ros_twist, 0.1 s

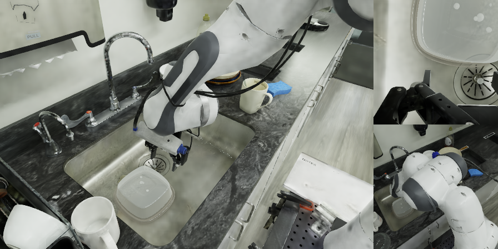R 555 67 -56, 6 16 -99, 99 13 8, 79. Camera 205 449 542, 44 -63 -64, -80 -60 5

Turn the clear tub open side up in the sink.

twist: {linear: {x: 0.005, y: -0.024, z: -0.012}, angular: {x: -0.01, y: 0.05, z: -0.20}}
gripper: {position: 0.080}
